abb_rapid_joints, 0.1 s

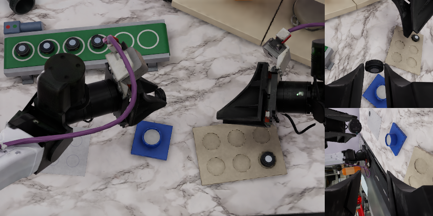R joints 7 94 48 -6 -64 28, 288 -104 130, 15 93 -35, 15 -37 -92, 44. L joints -28 88 40 30 36 1, 315 28 147, 40 -88 -25, -88 -45 16, 30. Camera 23 18 853, 35 0 -94, 3 -100 1
T_ROB_R: MoveAbsJ [7.1,94.2,48.4,-6.5,-63.8,28.3], vmax, fine, tool0;
T_ROB_R: g_MoveTo 43.7;
T_ROB_L: MoveAbsJ [-27.8,87.5,39.6,30.4,36.2,0.8], vmax, fine, tool0;
T_ROB_L: g_MoveTo 29.7;

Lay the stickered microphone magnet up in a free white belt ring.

T_ROB_R: MoveAbsJ [5.3,89.1,56.5,-39.6,-51.3,2.3], vmax, fine, tool0;
T_ROB_R: g_MoveTo 44.5;
T_ROB_L: MoveAbsJ [-26.2,90.2,51.7,7.1,27.4,1.4], vmax, fine, tool0;
T_ROB_L: g_MoveTo 0.0;
